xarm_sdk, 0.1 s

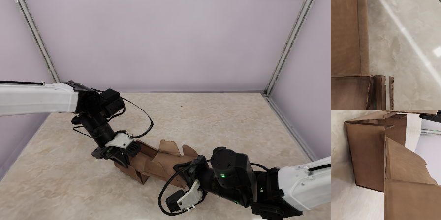R 201 -33 111, 56 71 -42, 21 37 90, 1. L 219 125 108, -32 -49 -81, -86 52 3, 1. Camera -86 4 580, 76 0 -65, 0 -100 0
right.set_servo_cartesian([201.5, -32.6, 110.7, 114.9, 3.7, 143.3])
right.set_gripper_position(9)
left.set_servo_cartesian([218.8, 124.7, 107.8, 178.0, -36.1, -120.0])
left.set_gripper_position(7)

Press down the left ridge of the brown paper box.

right.set_servo_cartesian([200.7, -31.5, 111.6, 114.5, 3.3, 143.5])
right.set_gripper_position(0)
left.set_servo_cartesian([230.7, 123.3, 113.8, 179.6, -35.9, -120.5])
left.set_gripper_position(194)
